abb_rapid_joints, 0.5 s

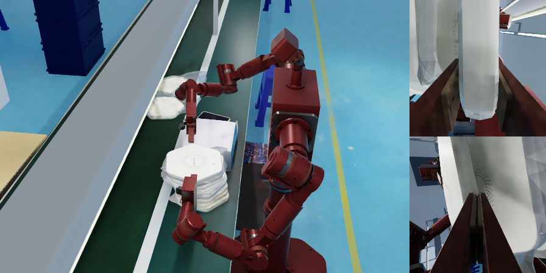R joints -39 72 43 -85 100 69 34, 396 2 208, -14 90 -42, 8 -41 -91, 0. L joints 62 80 -97 -93 -100 96 -32, 346 246 198, 1 -100 0, 0 0 100, 20. Camera 122 1552 1300, 11 -82 -56, -99 -14 0
T_ROB_R: MoveAbsJ [-39.2,72.2,43.0,-85.1,99.8,68.5,34.3], vmax, fine, tool0;
T_ROB_R: g_MoveTo 0.0;
T_ROB_L: MoveAbsJ [62.2,79.9,-97.1,-93.1,-100.3,95.8,-32.2], vmax, fine, tool0;
T_ROB_L: g_MoveTo 19.7;

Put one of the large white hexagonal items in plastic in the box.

T_ROB_R: MoveAbsJ [-54.8,68.7,49.0,-95.9,104.6,54.4,29.1], vmax, fine, tool0;
T_ROB_R: g_MoveTo 46.1;
T_ROB_L: MoveAbsJ [58.5,78.9,-96.1,-92.4,-102.5,97.0,-35.5], vmax, fine, tool0;
T_ROB_L: g_MoveTo 0.0;
